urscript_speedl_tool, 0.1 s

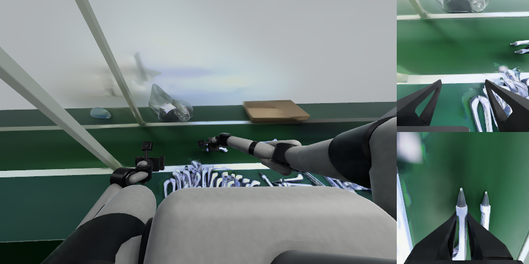R 81 672 482, -22 95 20, -10 -23 97, 20. L -238 536 314, -2 71 70, 100 1 2, 89. Base. Camera 701, 0 71 70, 100 1 0

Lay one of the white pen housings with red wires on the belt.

speedl(in_tool([-0.006, -0.001, 0.030, 0.00, 0.00, 0.00]), a=5) # right
rq_move(211) # right
speedl(in_tool([0.000, 0.000, 0.000, 0.00, 0.00, 0.00]), a=5) # left
rq_move(3) # left
set_base([0.000, 0.000, 0.00])
